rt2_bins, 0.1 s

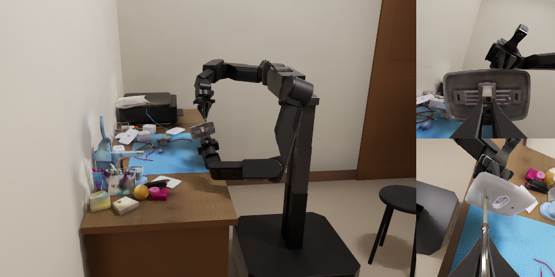R 388 -46 253, 1 65 -76, 95 23 21, 9. L 405 66 196, 18 -81 56, -97 -4 24, 10. Camera 561 1784 803, -10 -93 -34, -99 10 0

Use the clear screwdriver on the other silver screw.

0 128 128 128 128 125 129 255 128 128 128 128 128 128 255
